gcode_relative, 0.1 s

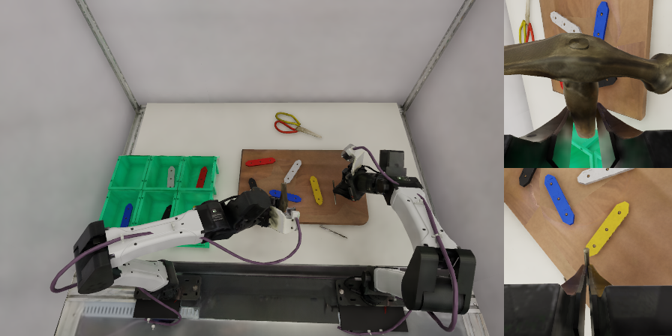R 283 -213 136, 43 69 -58, 73 -65 -23, 4. L 217 14 180, 55 -54 -64, -74 4 -67, 25. Camera -153 13 975, 52 4 -85, 3 -100 -3

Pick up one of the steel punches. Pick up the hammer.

T1 G91 G1 X3.0 Y-11.1 Z-1.6 A-2.1 B2.9 C-1.8 S0.0
T2 G91 G1 X-9.1 Y4.4 Z-4.7 A2.6 B2.9 C0.2 S0.0
